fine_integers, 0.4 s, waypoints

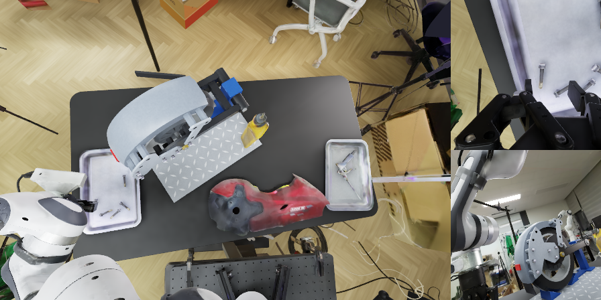R 456 525 83, 0 -1 -100, -27 -96 1, 49. Camera 461 135 904, 15 -15 -98, -13 -98 13
45589,52469,8329,31065,-4216,-22,4944

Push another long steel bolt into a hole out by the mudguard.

45601,52417,8429,31130,-4227,35,4718
